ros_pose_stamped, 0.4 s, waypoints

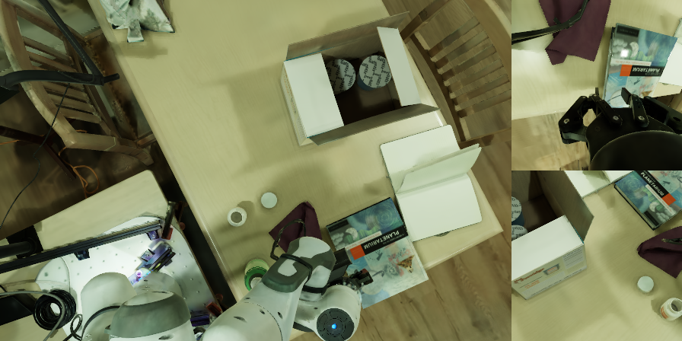R 485 -182 70, 27 -5 -96, 96 2 27, 56. Camera 372 126 1270, 3 5 -100, 89 -46 0
pose: {position: {x: 0.4847, y: -0.1823, z: 0.0701}, orientation: {x: 0.696, y: 0.705, z: 0.080, w: 0.114}}
gripper: {position: 0.0560}

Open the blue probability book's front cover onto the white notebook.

pose: {position: {x: 0.4981, y: -0.1803, z: 0.0642}, orientation: {x: 0.706, y: 0.693, z: 0.087, w: 0.120}}
gripper: {position: 0.0563}
